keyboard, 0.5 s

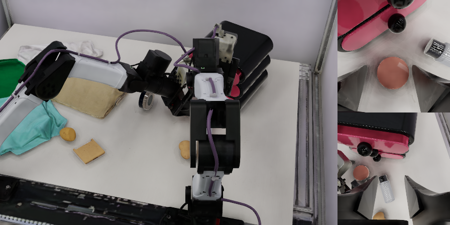R 143 866 1014, 38 52 77, 90 -1 -44, 50. L 56 1021 1095, 79 55 27, 32 -1 -95, 79. Camera 1048, 0 70 72, 100 0 0

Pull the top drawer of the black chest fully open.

R> x1 L> a1 r1 w2 x39
